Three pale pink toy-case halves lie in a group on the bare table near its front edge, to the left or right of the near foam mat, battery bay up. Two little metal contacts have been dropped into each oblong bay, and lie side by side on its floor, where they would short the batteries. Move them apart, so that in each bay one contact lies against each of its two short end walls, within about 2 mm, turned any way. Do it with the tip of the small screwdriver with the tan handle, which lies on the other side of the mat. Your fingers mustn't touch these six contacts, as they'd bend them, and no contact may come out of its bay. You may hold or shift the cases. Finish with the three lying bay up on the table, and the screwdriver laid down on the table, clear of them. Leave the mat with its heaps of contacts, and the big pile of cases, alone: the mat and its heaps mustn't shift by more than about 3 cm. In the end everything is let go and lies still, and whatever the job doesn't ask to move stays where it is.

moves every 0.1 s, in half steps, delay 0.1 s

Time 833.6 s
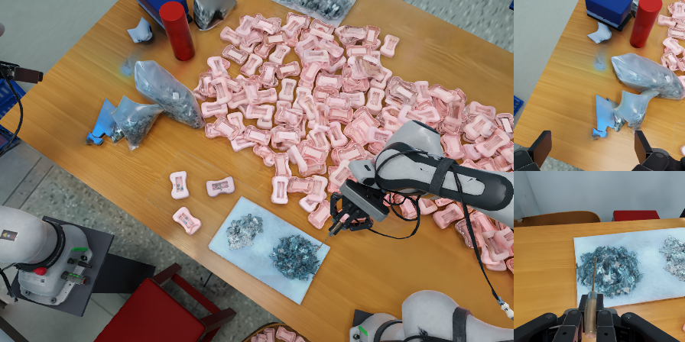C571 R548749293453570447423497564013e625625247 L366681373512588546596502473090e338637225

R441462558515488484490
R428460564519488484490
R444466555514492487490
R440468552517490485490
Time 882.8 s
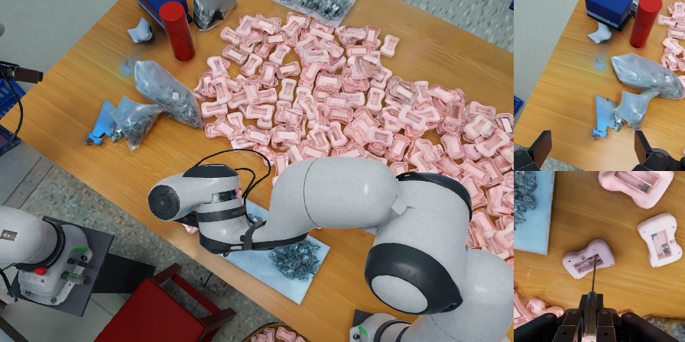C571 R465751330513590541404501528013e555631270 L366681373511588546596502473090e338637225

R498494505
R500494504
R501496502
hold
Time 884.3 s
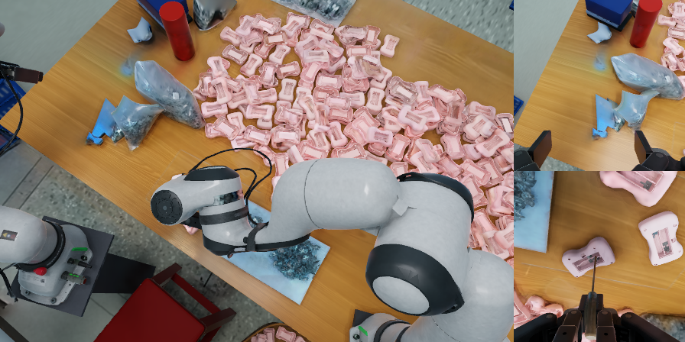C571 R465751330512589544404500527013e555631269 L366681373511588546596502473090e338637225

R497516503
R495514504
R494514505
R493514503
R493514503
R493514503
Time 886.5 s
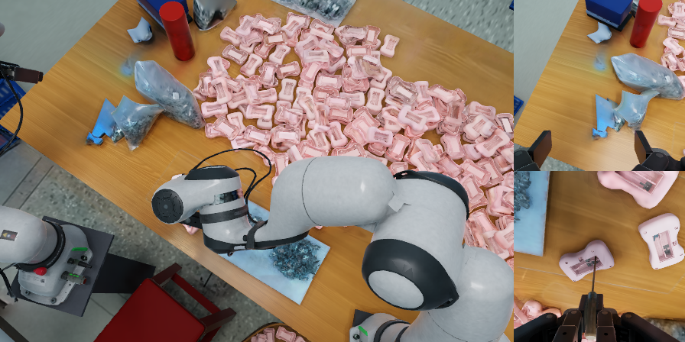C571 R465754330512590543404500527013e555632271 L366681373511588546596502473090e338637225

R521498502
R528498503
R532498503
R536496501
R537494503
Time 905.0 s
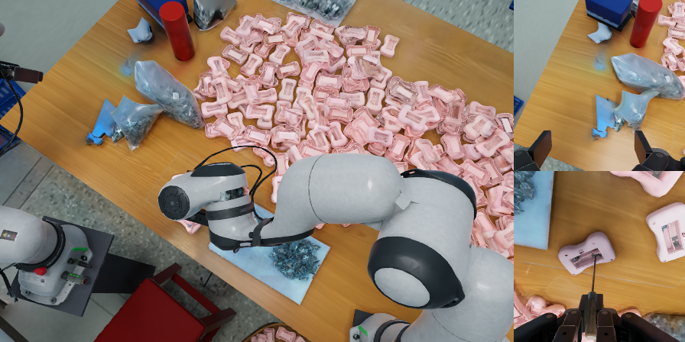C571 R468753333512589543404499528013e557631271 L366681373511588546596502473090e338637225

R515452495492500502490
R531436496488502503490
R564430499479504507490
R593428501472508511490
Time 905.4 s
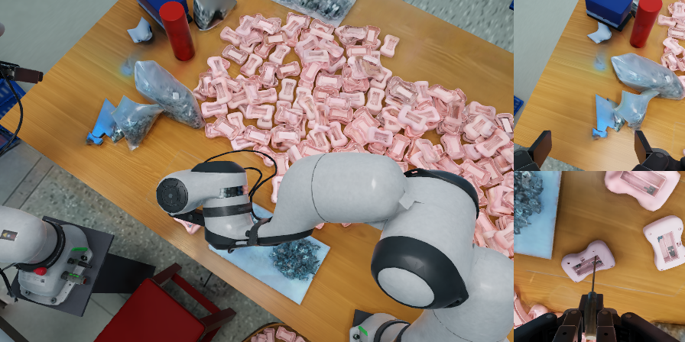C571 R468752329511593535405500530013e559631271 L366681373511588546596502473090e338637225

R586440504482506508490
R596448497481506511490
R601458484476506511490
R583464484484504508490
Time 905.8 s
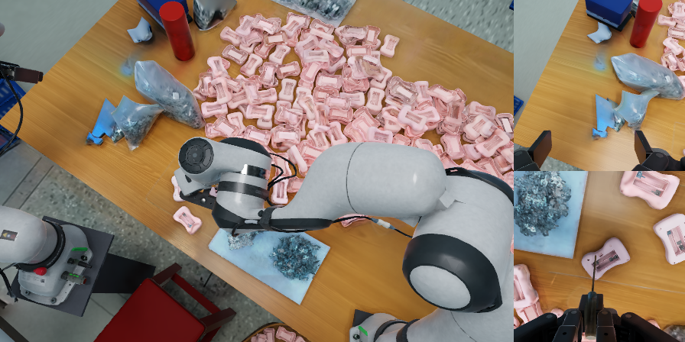C571 R477746329506598516406500534013e569626270 L366681373511588546596502473090e338637225

R593466486485506507490
R598470479482508508490
R589474479485508507490
R602478482485508507490
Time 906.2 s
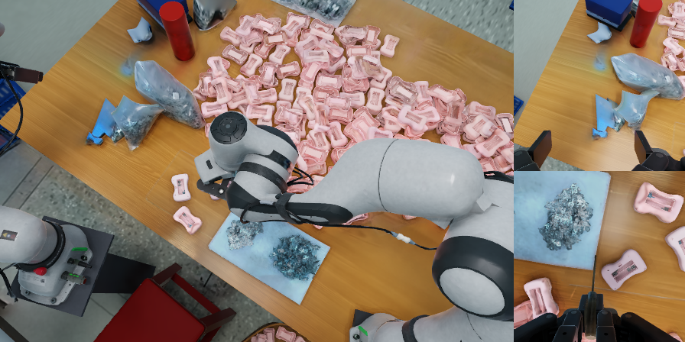C571 R486743325498600499407499538013e577623267 L366681373511588546596502473090e338637225

R609484478484510508490
R602488477487510506490
R612494475486510504490
R615500469484512503490
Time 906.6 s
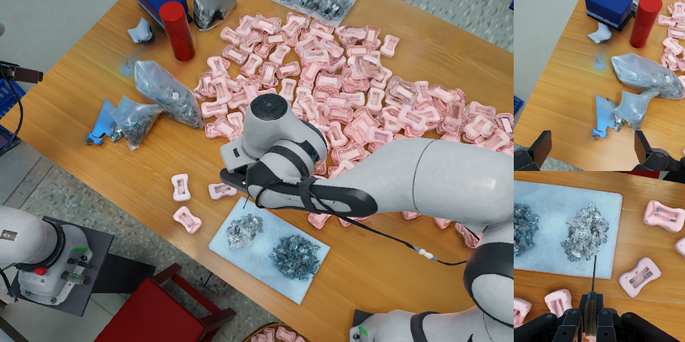C571 R496740321489598485410496543013e586620263 L366681373511588546596502473090e338637225

R614506465485510500490
R619510462483512501490
R622516459482512499490
R620518455480512500490
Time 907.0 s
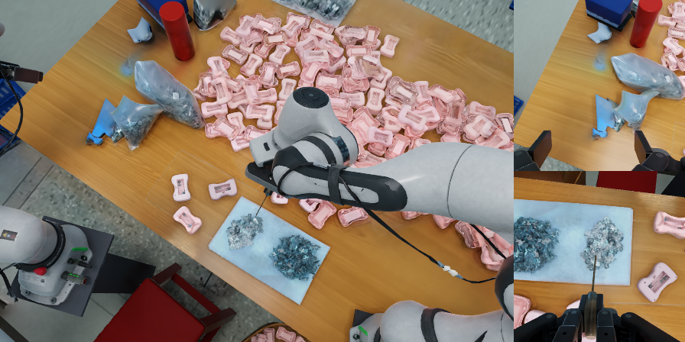C571 R507738316479594474413494548013e595619258 L366681373511588546596502473090e338637225

R619524452480512500490e555492457
R614526447478512504490e565500463
R607526441476514509490
R599526437475514512490
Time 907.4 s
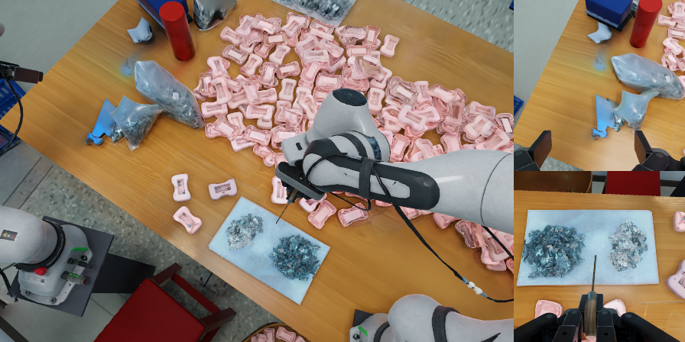C571 R522740311474590465416497554013e604618253 L366681373511588546596502473090e338637225

R595524434474514514490
R592524431474514516490
R567520445481510511490
R565522441483512510490
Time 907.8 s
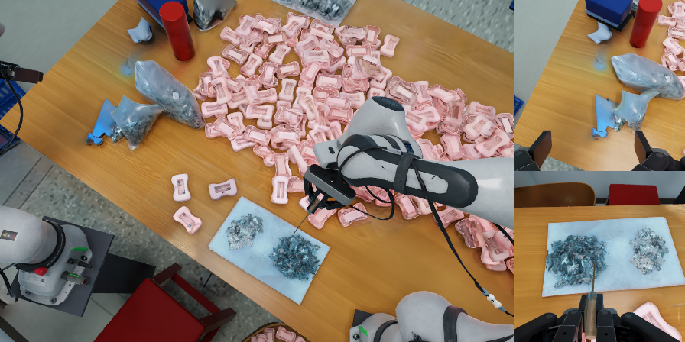C571 R535743304464582456420497560013e615621250 L366681373511588546596502473090e338637225

R566528434482512508490
R578534426478514510490
R565530437483512506490
R565534435484512508490
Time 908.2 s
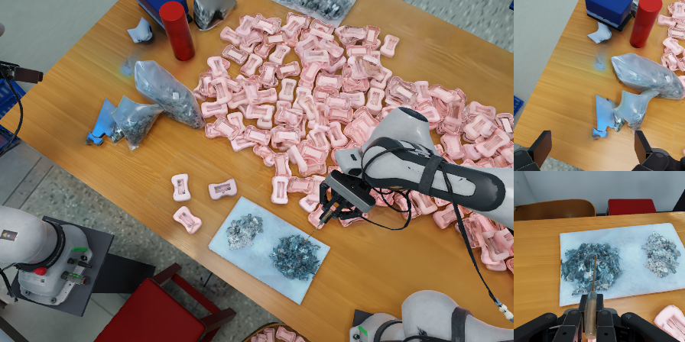C571 R544745298456576452424497565013e623623246 L366681373511588546596502473090e338637225

R561536428484514508490
R568542418482516508490
R556536430485512507490
R554538426488512508490
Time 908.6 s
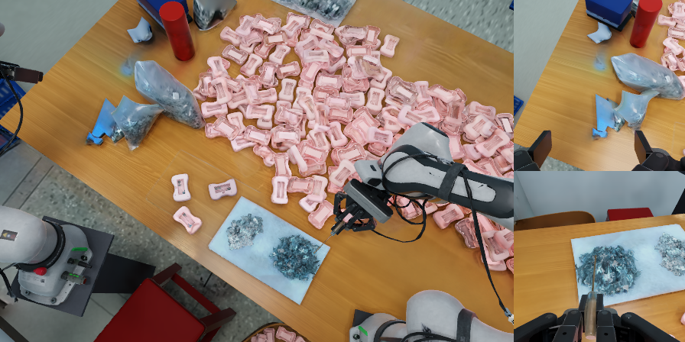C571 R551749291448569450429498570013e628625242 L366681373511588546596502473090e338637225

R552542423488514508490
R558548411487516506490
R549542425490512502490
R549548425491512504490
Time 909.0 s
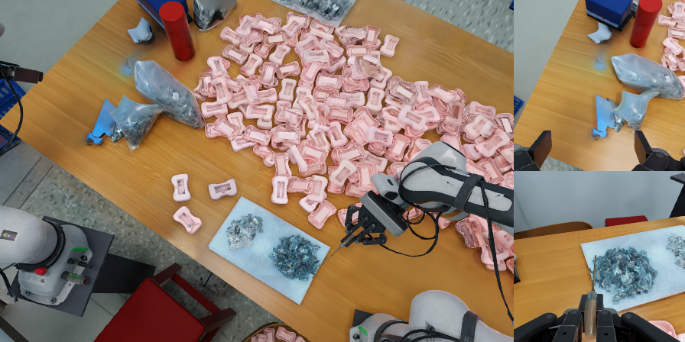C571 R558753283440563450434498575013e632627237 L366681373511588546596502473090e338637225

R549556425490512502490
R551562424490510502490
R539552438494508501490
R526546452
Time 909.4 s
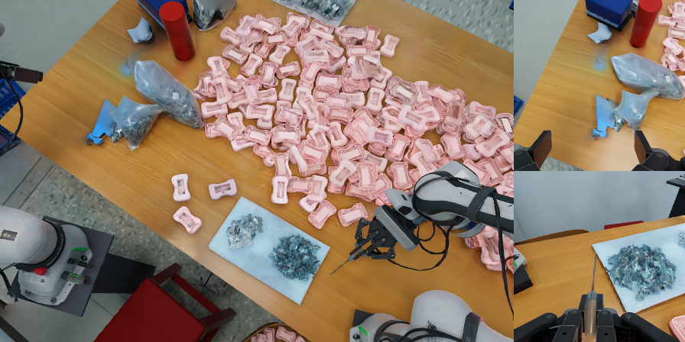C571 R564758275434557451440499580013e635629234 L366681373511588546596502473090e338637225

R516544464
R514550469499500494490
R513554470499498494490
R510554473501498493490
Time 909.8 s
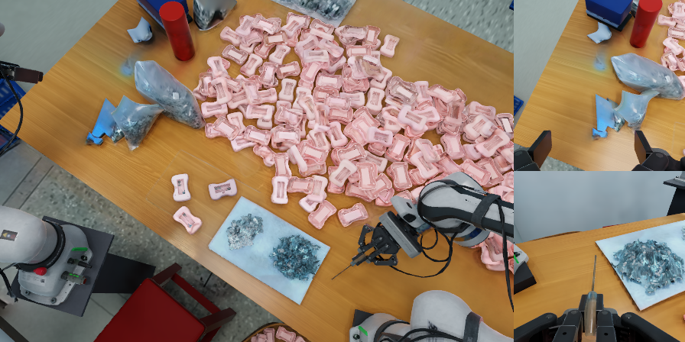C571 R566763272432555452442499582013e639632234 L366681373511588546596502473090e338637225

R510550478501496493490
R509544481501496493490
R512534483500496491490
R515532484500496491490
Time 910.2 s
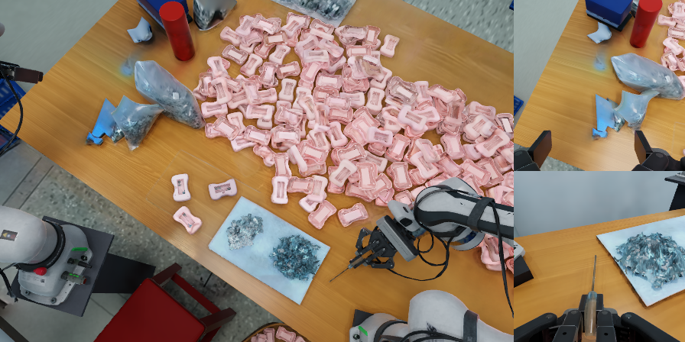C571 R565768271431555452442498582013e641635237 L366681373511588546596502473090e338637225

R516532486500496491490
R517534485500496491490
R516534486500498491490
R514528487500498491490
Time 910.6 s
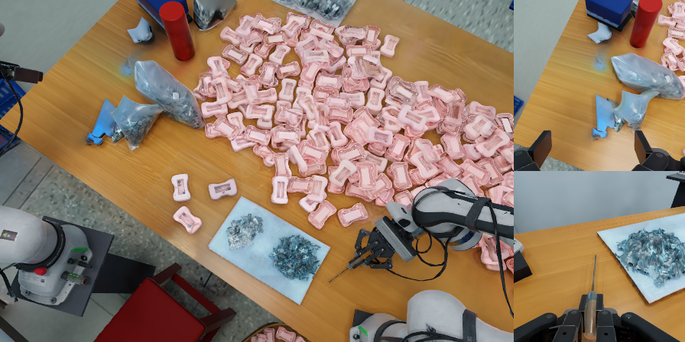C571 R565770271431555452442499581013e642637238 L366681373511588546596502473090e338637225

R514524487500498491490
R516520486500496491490
R516518486500496491490
R516516486500496491490
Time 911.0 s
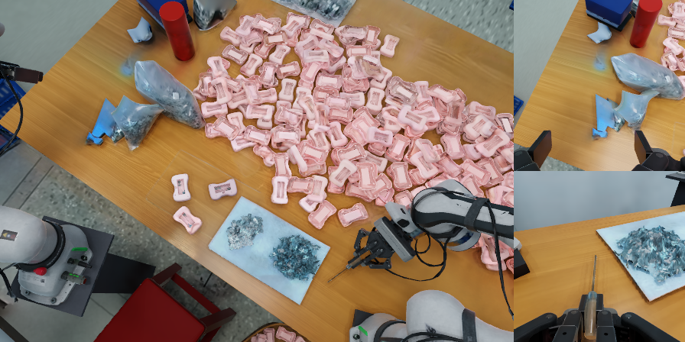C571 R565771271431554452442498582013e643638239 L366681373511588546596502473090e338637225

R517516483500496491490
R514514487500498491490
R508508490499500494490
R502504490
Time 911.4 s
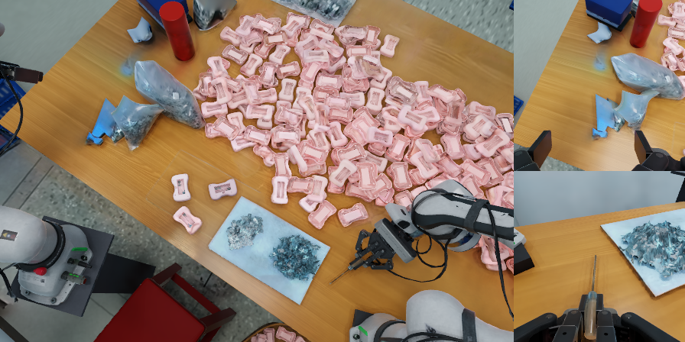C571 R567773270433556452441499581013e643638239 L366681373511588546596502473090e338637225

R500502491
R501500493
R502500495
R505500496
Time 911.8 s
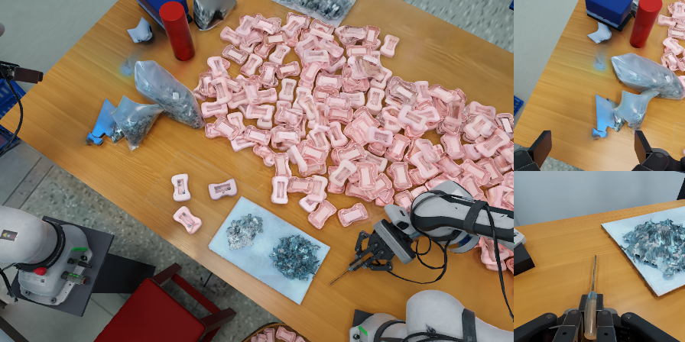C571 R566773269433556451441500581013e643638239 L366681373511588546596502473090e338637225

R505500497
R505500497
R505500497
R505498497
R505498497
R505498497
R504498498
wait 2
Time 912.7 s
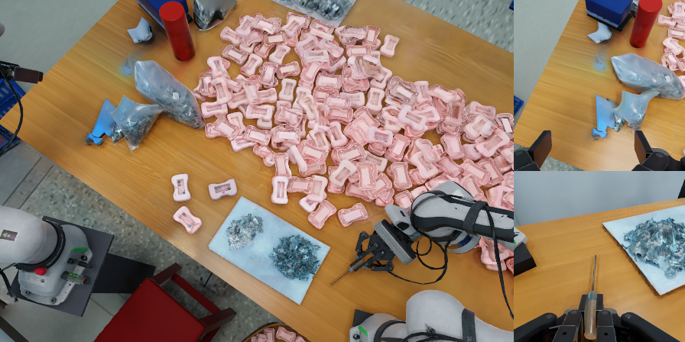C571 R567774269434557451441501581013e643638239 L366681373511588546596502473090e338637225

hold
hold
hold
R498498501500500500527
R498498501500500500527
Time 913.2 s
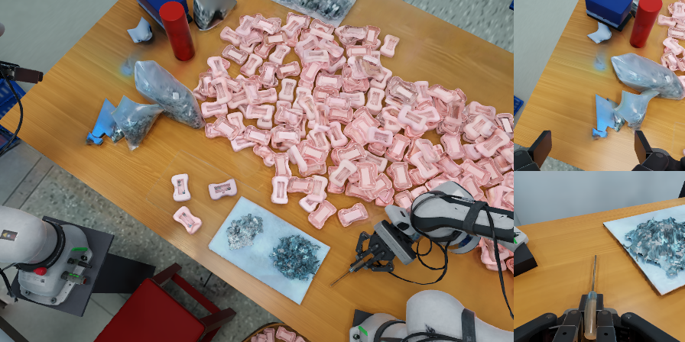C571 R567774269434557451441501581013e643637239 L366681373511588546596502473090e338637225

R498498501500500500527
R498498501500500500519
R498498501500500500507
hold
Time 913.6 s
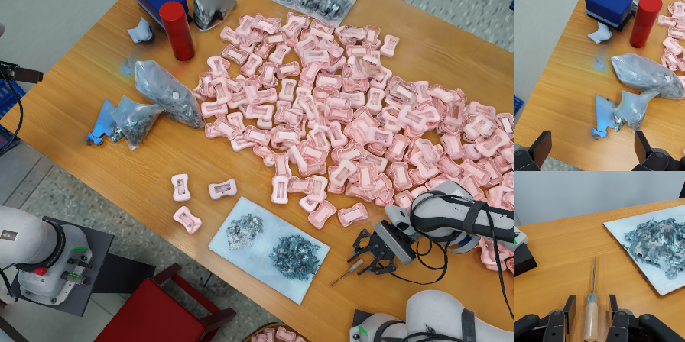C571 R567773269434557451441501581040e642637239 L366681373511588546596502473090e338637225

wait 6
R504466505
R508432507
R515402509
R524390504
